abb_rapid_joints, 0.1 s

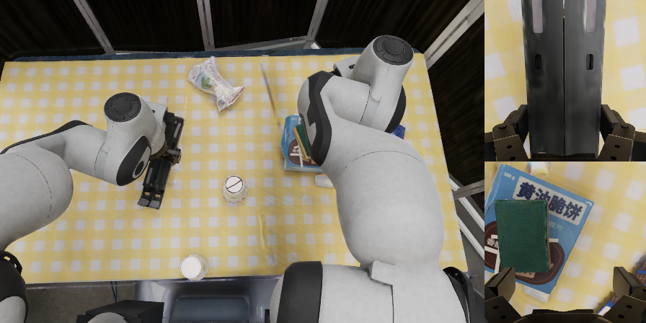R joints 20 16 -29 -119 10 132 -82, 578 -326 170, 0 0 -100, 39 -92 0, 85. L joints 5 13 -16 -138 7 151 -53, 484 153 76, -1 0 -100, -15 -99 0, 58. Camera 209 -91 1012, 29 2 -96, 6 -100 0
T_ROB_R: MoveAbsJ [20.1,16.0,-28.5,-118.7,10.1,132.3,-82.0], vmax, fine, tool0;
T_ROB_R: g_MoveTo 84.7;
T_ROB_L: MoveAbsJ [5.3,13.3,-15.8,-138.4,7.2,150.7,-52.7], vmax, fine, tool0;
T_ROB_L: g_MoveTo 57.6;

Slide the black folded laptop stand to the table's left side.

T_ROB_R: g_MoveTo 85.0;
T_ROB_L: MoveAbsJ [5.2,13.7,-15.7,-137.9,7.3,150.9,-52.8], vmax, fine, tool0;
T_ROB_L: g_MoveTo 17.7;
